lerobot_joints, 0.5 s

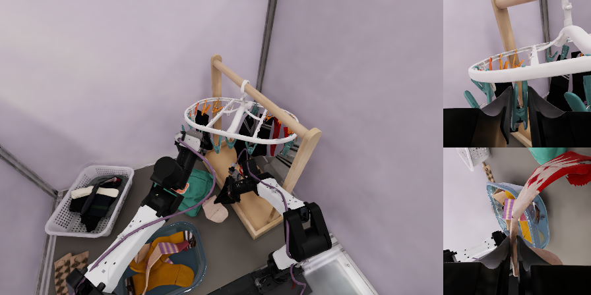R joints -3 85 57 -31 -53 37, 309 -173 162, 34 79 -51, -24 -46 -86, 4. L joints -52 115 117 17 -9 16, 410 -155 469, 70 -64 32, -61 -77 -20, 17. Camera -59 -41 916, 63 -26 -73, -38 -92 0
{"right_j1.pos": -2.8, "right_j2.pos": 84.7, "right_j3.pos": 56.5, "right_j4.pos": -31.0, "right_j5.pos": -53.2, "right_j6.pos": 37.2, "right_grip.pos": 5, "left_j1.pos": -52.5, "left_j2.pos": 114.9, "left_j3.pos": 117.5, "left_j4.pos": 17.0, "left_j5.pos": -9.0, "left_j6.pos": 15.7, "left_grip.pos": 20}

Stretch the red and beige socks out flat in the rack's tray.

{"right_j1.pos": 5.4, "right_j2.pos": 82.0, "right_j3.pos": 59.3, "right_j4.pos": -34.6, "right_j5.pos": -32.0, "right_j6.pos": 23.6, "right_grip.pos": 0, "left_j1.pos": -52.5, "left_j2.pos": 114.9, "left_j3.pos": 117.5, "left_j4.pos": 17.0, "left_j5.pos": -9.0, "left_j6.pos": 15.7, "left_grip.pos": 14}
